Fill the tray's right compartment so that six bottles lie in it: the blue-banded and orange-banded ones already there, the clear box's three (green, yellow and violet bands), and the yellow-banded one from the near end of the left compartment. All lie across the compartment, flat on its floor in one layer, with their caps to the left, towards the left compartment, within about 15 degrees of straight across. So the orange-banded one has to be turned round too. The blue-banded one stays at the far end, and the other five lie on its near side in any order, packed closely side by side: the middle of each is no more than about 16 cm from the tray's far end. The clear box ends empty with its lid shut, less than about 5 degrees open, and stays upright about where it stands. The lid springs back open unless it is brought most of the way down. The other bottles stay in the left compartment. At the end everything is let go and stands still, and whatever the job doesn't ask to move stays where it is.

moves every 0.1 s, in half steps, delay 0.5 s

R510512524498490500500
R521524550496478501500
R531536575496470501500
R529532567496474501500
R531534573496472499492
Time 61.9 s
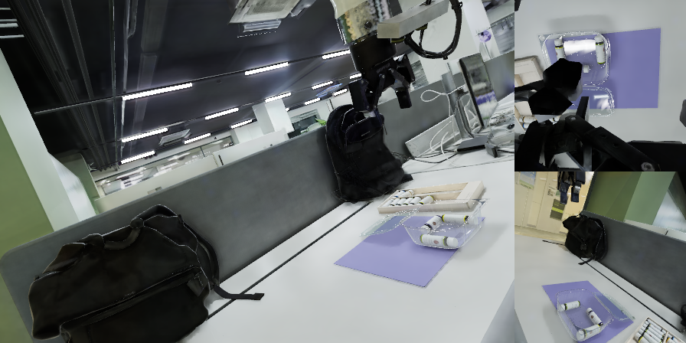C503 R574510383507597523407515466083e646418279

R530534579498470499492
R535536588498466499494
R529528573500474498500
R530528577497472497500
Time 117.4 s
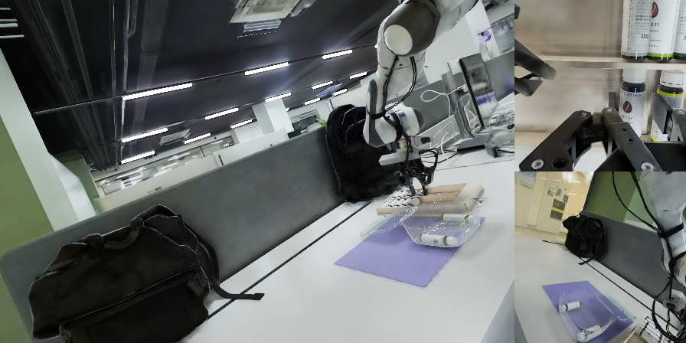C503 R630590488495600498441498581034e616463389

R503414495
R501392479497490497500
R499378463495482495500
R490400435494468491500
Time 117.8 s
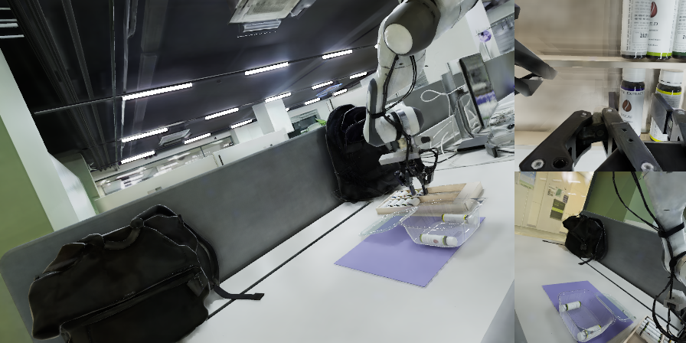C503 R630589489494600499441498581034e617461388

R482426414493456489500
R478462398493448489500
R479486392495444489500
R484498395497442488500
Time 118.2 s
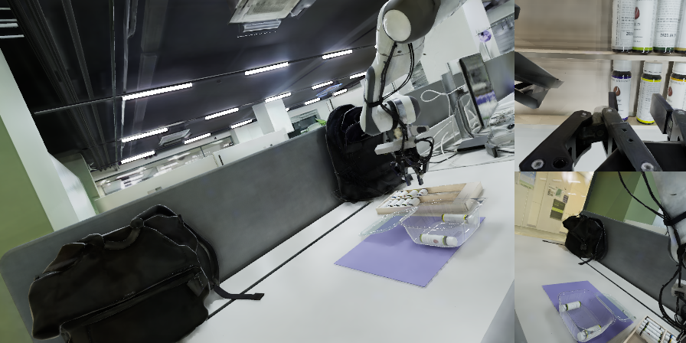C503 R630578489493600499440497580034e617455386

R487500400499442488500
R488500404501442487500
R487496408501442489500
R487494408503442489500
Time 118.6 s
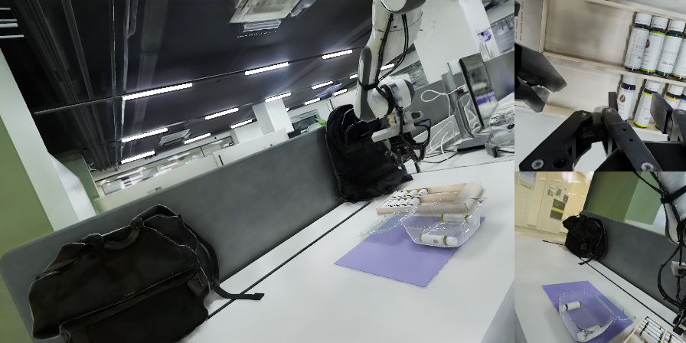C503 R625566477497600494424502565034e615442377

R488494410504442491500
R488492410504442491500
R488492412506442490500
R486492413506442490500
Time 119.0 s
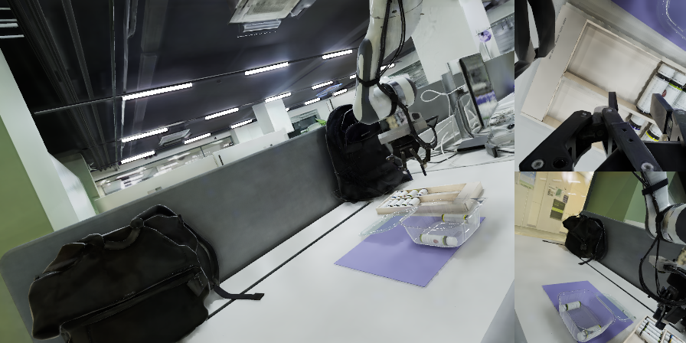C503 R622568465503600492411506545034e613436371

R486492413506442492500
R487492415506444492500
R487490417506444492500
R488496419508444492500
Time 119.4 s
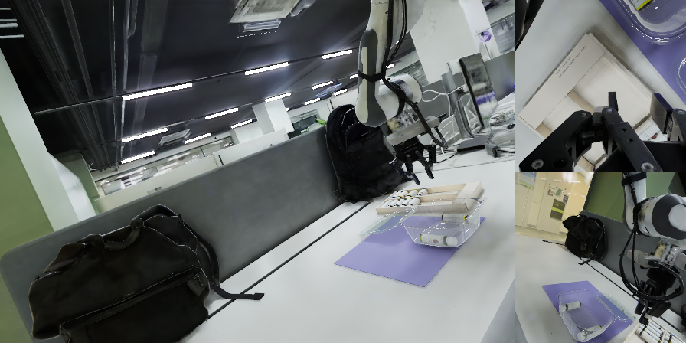C503 R618568451510599493403511520034e612429363

R489502422509444494500
R495502446507458496500
R502516467506470499500
R507526488504478499500
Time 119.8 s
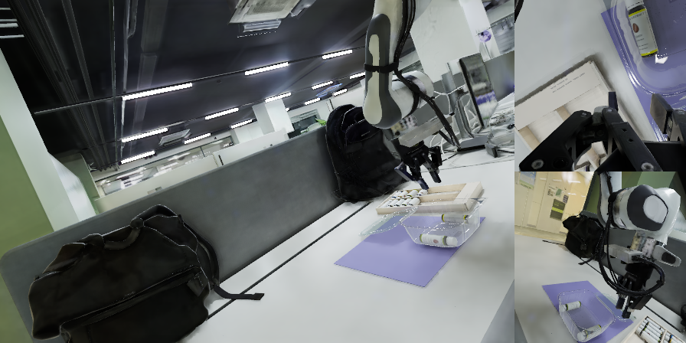C503 R614569436516599498402516489034e613422354

R510532499504482499500
R512536505504484499500
R511536510505486497500
R510536514505488497500
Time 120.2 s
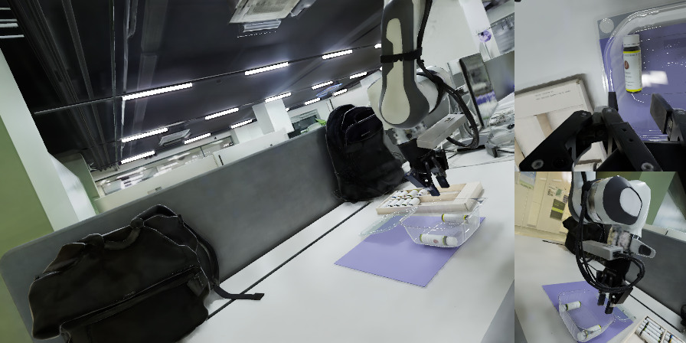C503 R611571424518598504407519469034e614419348

R510532516503490497500
R509526518503492497500
R509524520503492497500
R510524522503494497500
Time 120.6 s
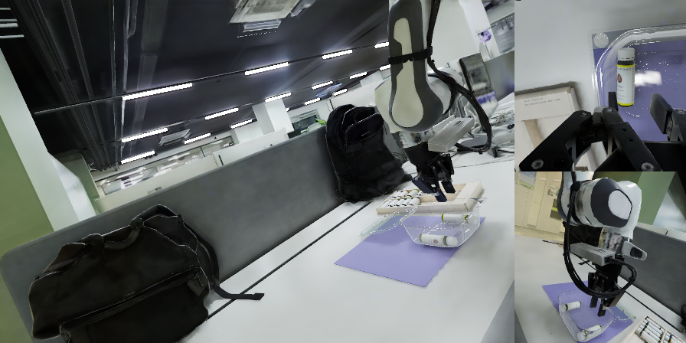C503 R611574421517598506409518464034e613419349

R510524524503494497500
R510520524503496497500
R511516526
R511512528
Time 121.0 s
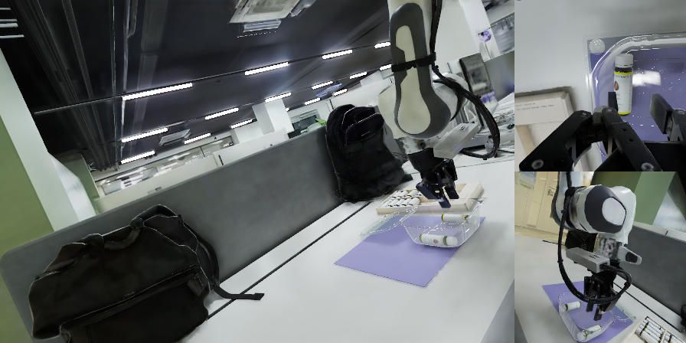C503 R611578420518598506410519462034e611421351

R509508529
R509508529
R509508529
R511508526
